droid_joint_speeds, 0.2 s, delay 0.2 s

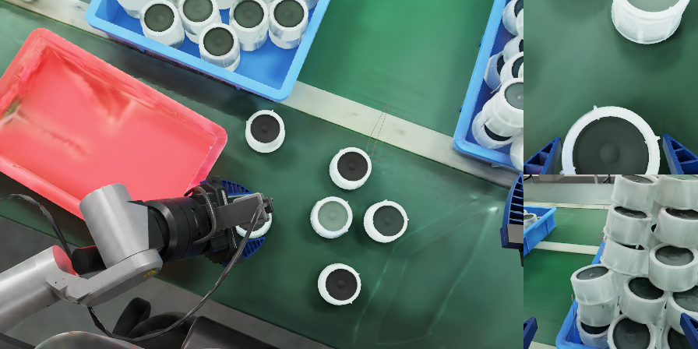R joints 11 -16 -24 -120 112 -48 48, 431 -311 237, 92 28 -29, 28 -96 -5, 102. L joints 6 33 -33 -122 -154 -56 -74, 264 64 34, 36 -48 -80, -79 -61 0, 73. Camera 183 12 1047, 15 6 -99, 36 -93 0

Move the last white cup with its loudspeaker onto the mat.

[0.00, 0.00, 0.00, 0.00, 0.00, 0.00, 0.00, 0.00, 0.09, 0.14, 0.09, -0.31, 0.06, -0.15, -0.07, 0.28]
